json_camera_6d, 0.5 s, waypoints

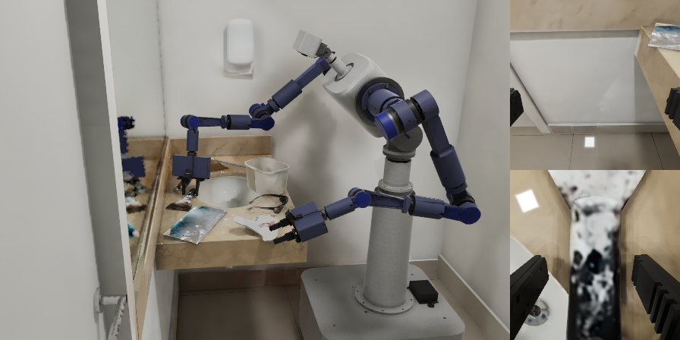R -261 90 2008, -6 99 10, -97 -8 22, 48. L 63 194 1519, -93 37 2, -11 -33 94, 82. Camera 794, 0 -94 -34
{"right": {"position": [-0.261, 0.090, 2.008], "rotation": [-0.229, 0.083, -0.970, -0.972, -0.078, 0.223], "gripper": 0.048}, "left": {"position": [0.063, 0.194, 1.519], "rotation": [-0.356, -0.869, -0.344, -0.108, -0.327, 0.939], "gripper": 0.082}}

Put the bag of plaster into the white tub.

{"right": {"position": [-0.188, 0.008, 1.995], "rotation": [-0.224, 0.081, -0.971, -0.973, -0.082, 0.218], "gripper": 0.049}, "left": {"position": [0.063, 0.195, 1.519], "rotation": [-0.355, -0.869, -0.344, -0.108, -0.327, 0.939], "gripper": 0.082}}
